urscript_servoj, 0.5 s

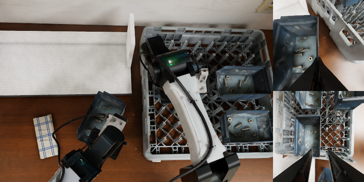R joints 17 122 125 -95 26 109, 404 -201 219, 12 -42 -90, -99 -1 -13, 40. L joints -44 91 49 -10 -11 -13, 301 -6 103, 55 -29 -78, -47 -88 0, 2. Camera 150 9 953, 32 -11 -94, -4 -99 10
servoj([0.3018, 2.1321, 2.1835, -1.6495, 0.4592, 1.8952]) # right
rq_move(143) # right
servoj([-0.7704, 1.5878, 0.8516, -0.1756, -0.1980, -0.2221]) # left
rq_move(249) # left

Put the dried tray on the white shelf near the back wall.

rq_move(141) # right
servoj([-0.3671, 1.4162, 0.8793, -0.3830, -0.0519, -0.0473]) # left
rq_move(255) # left
